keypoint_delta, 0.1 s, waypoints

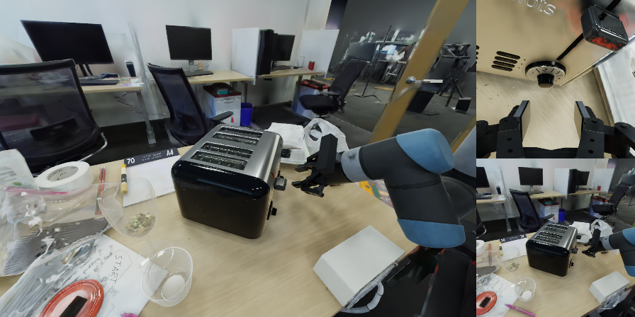R 194 343 415, -45 69 57, 32 -47 82, 43. Camera 424, 1 56 83, 100 -2 0

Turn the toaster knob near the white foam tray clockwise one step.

R499505500501498504496502496
